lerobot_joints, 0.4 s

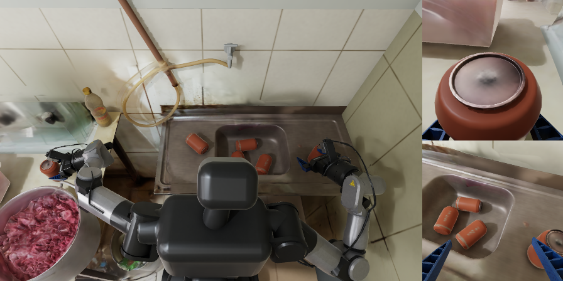R joints 16 -51 -58 -124 87 -78 67, 339 -415 346, 76 29 -58, 38 -93 3, 101. L joints -52 71 -73 -53 31 79 -29, 326 763 207, -16 93 -34, 99 17 1, 73. Camera -190 9 1264, 55 0 -84, 0 -100 0
{"right_j1.pos": 16.4, "right_j2.pos": -51.4, "right_j3.pos": -58.5, "right_j4.pos": -124.1, "right_j5.pos": 87.4, "right_j6.pos": -78.4, "right_j7.pos": 67.4, "right_grip.pos": 100, "left_j1.pos": -51.7, "left_j2.pos": 70.9, "left_j3.pos": -72.5, "left_j4.pos": -52.9, "left_j5.pos": 30.6, "left_j6.pos": 79.3, "left_j7.pos": -29.2, "left_grip.pos": 72}

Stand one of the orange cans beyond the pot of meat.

{"right_j1.pos": 16.4, "right_j2.pos": -51.4, "right_j3.pos": -58.5, "right_j4.pos": -124.1, "right_j5.pos": 87.4, "right_j6.pos": -78.4, "right_j7.pos": 67.4, "right_grip.pos": 100, "left_j1.pos": -51.2, "left_j2.pos": 70.3, "left_j3.pos": -72.6, "left_j4.pos": -52.1, "left_j5.pos": 30.4, "left_j6.pos": 78.7, "left_j7.pos": -29.4, "left_grip.pos": 50}
